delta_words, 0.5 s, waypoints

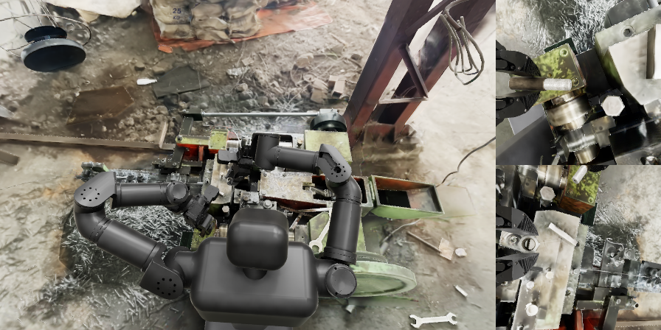R -63 1087 628, -42 91 -3, -13 -3 99, 26. L -166 1149 419, 2 100 0, 89 -2 -45, 22. Camera 1173, 1 84 55, 100 -1 0

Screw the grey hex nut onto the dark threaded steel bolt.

R right 40 up 31 near 12 tipaway 11 ccw 28 tipleft 13 close 26 L right 29 up 30 away 47 tipaway 2 cw 18 tipright 3 close 22
